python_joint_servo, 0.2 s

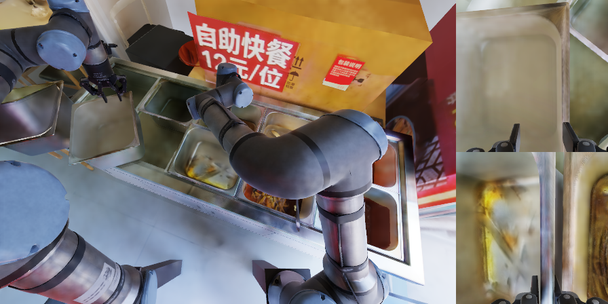R joints -63 -134 -72 -79 106 -45, 628 -48 37, -36 13 -93, 87 -32 -38, 15. L joints -79 -113 -73 -86 102 -9, 652 349 265, -7 20 -98, 33 -92 -21, 47. Camera 164 -104 788, 45 2 -90, 1 -100 -1
right.servo_j([-1.095, -2.343, -1.259, -1.385, 1.854, -0.794])
right.gripper.move(0.015)
left.servo_j([-1.383, -1.971, -1.275, -1.497, 1.778, -0.163])
left.gripper.move(0.047)

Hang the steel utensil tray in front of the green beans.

right.servo_j([-1.093, -2.348, -1.273, -1.345, 1.833, -0.785])
right.gripper.move(0.000)
left.gripper.move(0.046)
